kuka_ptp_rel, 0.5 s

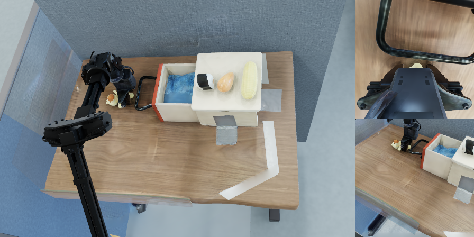R joints 16 50 -27 3 65 94, 434 119 16, 1 1 -100, -98 -17 -1, 37. Camera 12 -250 767, 42 26 -87, 15 -97 -21

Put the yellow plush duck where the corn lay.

PTP_REL {A1 1.35, A2 -4.55, A3 -3.56, A4 -5.08, A5 8.46, A6 4.32}
GRIP(37.9)
